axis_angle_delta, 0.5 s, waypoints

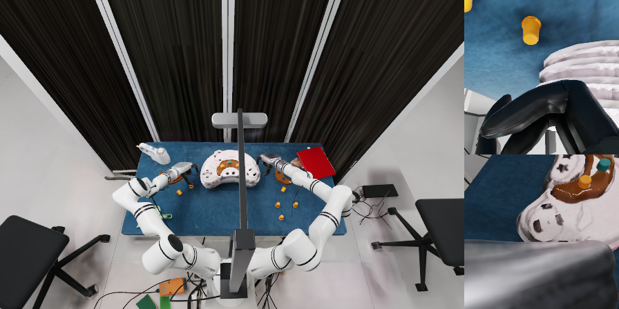R 510 -155 136, -24 53 -82, 92 39 -1, 71, tips -19 83 132, -29 140 144, -35 81 101, -52 80 94, -58 82 63. L 473 216 96, -21 -65 -73, 95 -31 0, 72, tips 12 79 137, 23 137 149, 29 81 92, 42 77 76, 60 72 74. Camera -174 23 1278, 56 -1 -83, 1 -100 2

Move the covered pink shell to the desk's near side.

right position: -0.6 -3.0 -1.7; rotation: 0.80 0.26 0.53 3.0; gripper: 7.9
left gripper: 8.0; thumb: 0.0 0.1 0.0; index: 0.0 -0.1 0.0
